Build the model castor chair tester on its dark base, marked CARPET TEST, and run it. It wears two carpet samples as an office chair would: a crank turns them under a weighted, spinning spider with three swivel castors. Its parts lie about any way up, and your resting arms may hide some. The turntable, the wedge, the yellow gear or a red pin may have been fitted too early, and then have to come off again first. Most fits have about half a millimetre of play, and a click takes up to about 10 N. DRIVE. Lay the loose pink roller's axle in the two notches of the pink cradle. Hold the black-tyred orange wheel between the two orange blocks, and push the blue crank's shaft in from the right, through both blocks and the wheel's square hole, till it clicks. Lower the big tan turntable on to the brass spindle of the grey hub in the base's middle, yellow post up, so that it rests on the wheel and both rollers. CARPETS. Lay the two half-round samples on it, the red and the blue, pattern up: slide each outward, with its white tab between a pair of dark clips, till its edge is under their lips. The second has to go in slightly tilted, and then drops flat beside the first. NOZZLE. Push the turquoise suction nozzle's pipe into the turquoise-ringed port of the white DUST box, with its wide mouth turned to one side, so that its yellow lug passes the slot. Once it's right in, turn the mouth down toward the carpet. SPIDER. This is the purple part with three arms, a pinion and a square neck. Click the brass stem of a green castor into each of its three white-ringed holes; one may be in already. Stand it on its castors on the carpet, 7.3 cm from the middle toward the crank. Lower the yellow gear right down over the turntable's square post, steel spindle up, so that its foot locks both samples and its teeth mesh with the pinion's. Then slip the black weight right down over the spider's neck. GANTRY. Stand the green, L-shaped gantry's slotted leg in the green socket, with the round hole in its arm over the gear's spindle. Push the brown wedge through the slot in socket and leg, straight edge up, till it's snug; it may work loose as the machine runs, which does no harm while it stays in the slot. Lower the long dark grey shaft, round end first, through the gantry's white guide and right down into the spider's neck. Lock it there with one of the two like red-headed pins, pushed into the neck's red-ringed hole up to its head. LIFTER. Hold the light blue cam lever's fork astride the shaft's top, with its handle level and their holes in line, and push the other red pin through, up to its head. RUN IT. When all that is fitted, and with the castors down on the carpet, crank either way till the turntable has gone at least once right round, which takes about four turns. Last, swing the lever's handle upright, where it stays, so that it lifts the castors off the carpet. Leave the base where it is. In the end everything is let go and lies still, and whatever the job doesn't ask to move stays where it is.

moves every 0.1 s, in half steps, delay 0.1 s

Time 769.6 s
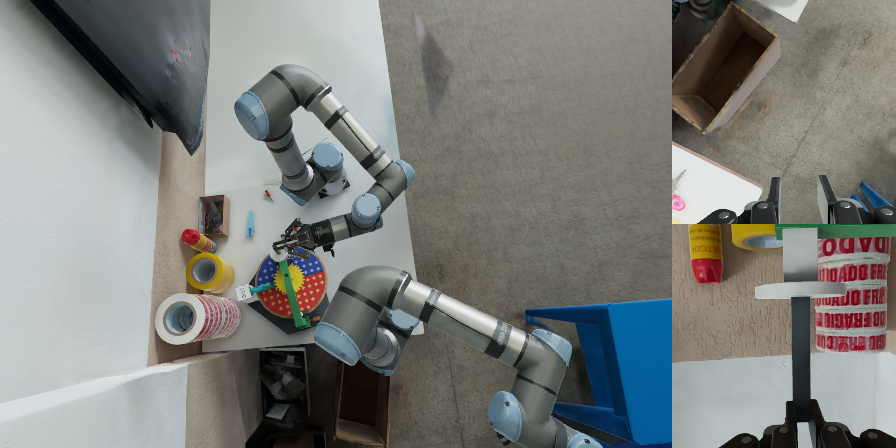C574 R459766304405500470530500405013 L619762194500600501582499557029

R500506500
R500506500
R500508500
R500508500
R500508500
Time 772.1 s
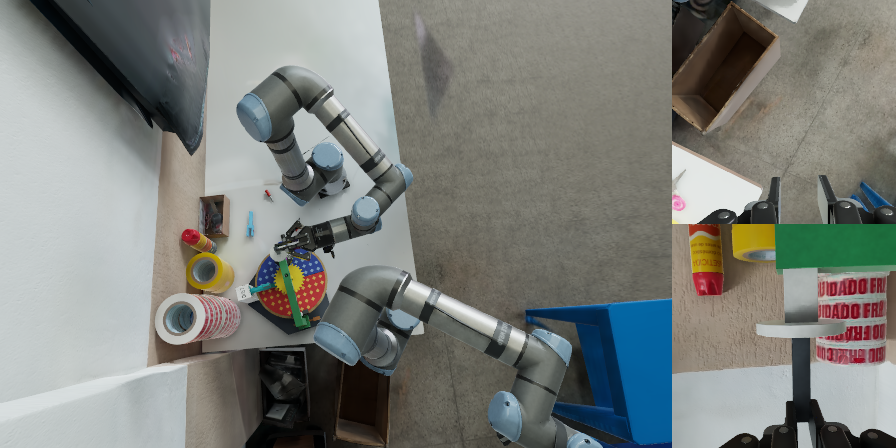C574 R459772304405500470530499405013 L619762194500600501582499557029

R500508500
R500508500
R500508500
R500508500
R500508500
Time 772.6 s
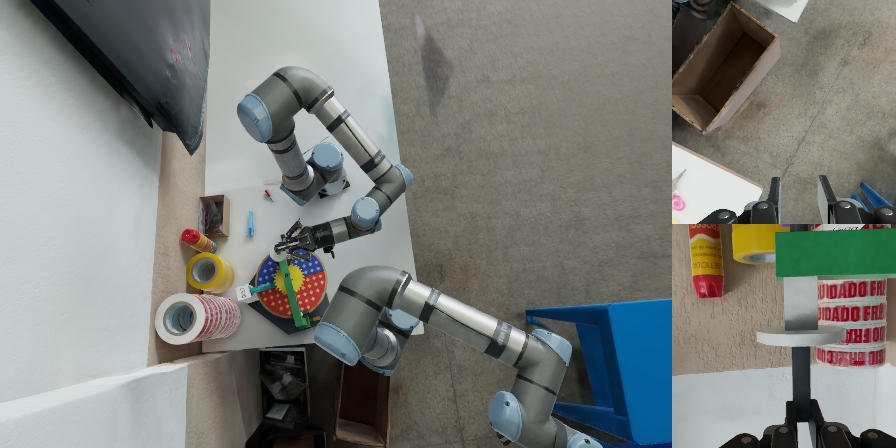C574 R459773304405500470530499405013 L619762194500600501582499557029

R500508500
R500508500
R500508500
R500508500
R500508500
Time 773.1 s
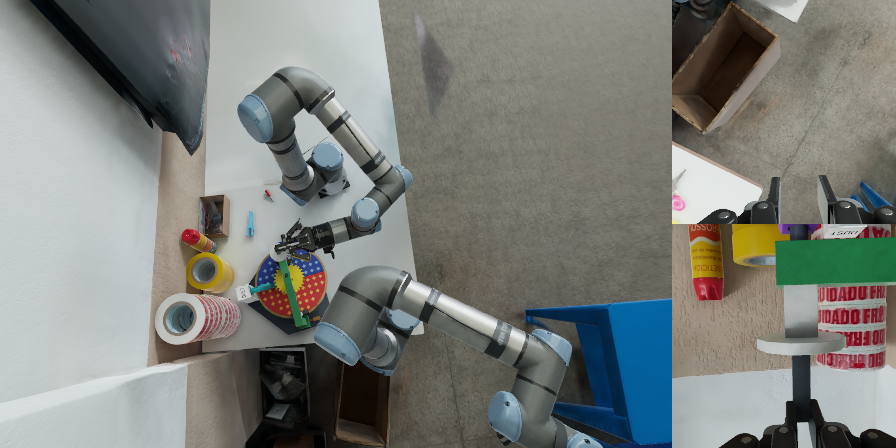C574 R459775304405500470530500405013 L619762194500600501582499557029

R500508500
R500508500
R499508502
R499508502
R500508500
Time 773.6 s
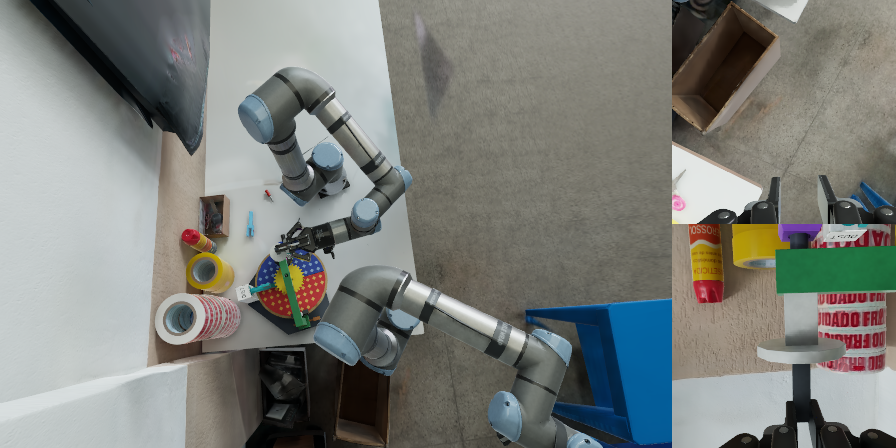C574 R459776304405500470530499405013 L619762194500600501582499557029

R500508500
R500508500
R500508500
R500508500
R500508500
